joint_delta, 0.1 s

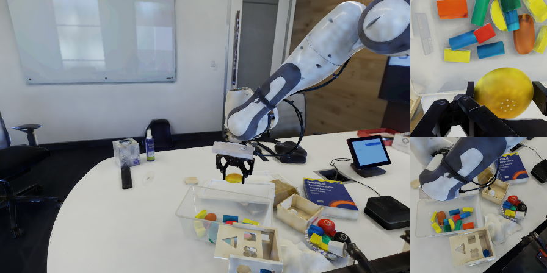R joints 21 40 3 -103 -6 142 64, 601 256 194, 1 -3 -100, 61 80 -2, 70. Camera -141 615 676, 89 -29 -36, -30 -95 3

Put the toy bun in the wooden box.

R436403491351533556482461
